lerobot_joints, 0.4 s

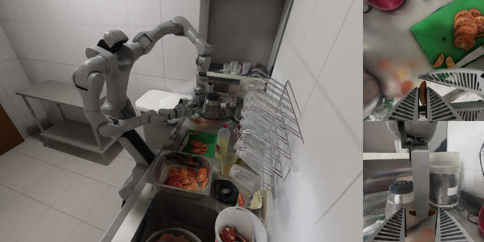R joints -80 -2 -47 -103 -7 -15 14, 384 333 210, 49 85 -18, 86 -50 -2, 57. L joints -68 60 155 -112 -116 62 10, 389 338 221, 0 0 -100, -49 -87 0, 13. Camera 656 -802 878, -28 77 -56, 94 34 0
{"right_j1.pos": -79.7, "right_j2.pos": -2.3, "right_j3.pos": -46.6, "right_j4.pos": -102.9, "right_j5.pos": -6.6, "right_j6.pos": -14.7, "right_j7.pos": 14.0, "right_grip.pos": 48, "left_j1.pos": -67.7, "left_j2.pos": 60.5, "left_j3.pos": 155.3, "left_j4.pos": -111.6, "left_j5.pos": -115.7, "left_j6.pos": 62.4, "left_j7.pos": 10.4, "left_grip.pos": 11}

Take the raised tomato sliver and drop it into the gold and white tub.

{"right_j1.pos": -79.1, "right_j2.pos": -1.6, "right_j3.pos": -46.7, "right_j4.pos": -102.1, "right_j5.pos": -6.6, "right_j6.pos": -14.9, "right_j7.pos": 14.0, "right_grip.pos": 38, "left_j1.pos": -67.7, "left_j2.pos": 60.5, "left_j3.pos": 155.3, "left_j4.pos": -111.6, "left_j5.pos": -115.7, "left_j6.pos": 62.4, "left_j7.pos": 10.4, "left_grip.pos": 11}
